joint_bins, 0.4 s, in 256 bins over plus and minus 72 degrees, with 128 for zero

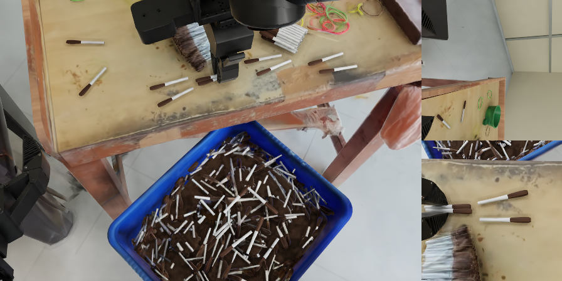R joints -114 -22 117 -88 -49 56 56, 516 -114 14, 0 0 -100, 100 -5 0, 8. L joints 3 8 11 -157 15 77 -4, 472 234 103, 95 -14 -28, -14 -99 1, 94. Camera 152 51 609, 39 -15 -91, -36 -93 0

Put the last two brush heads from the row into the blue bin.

127 127 126 127 130 130 131 0 128 128 128 128 128 128 128 255
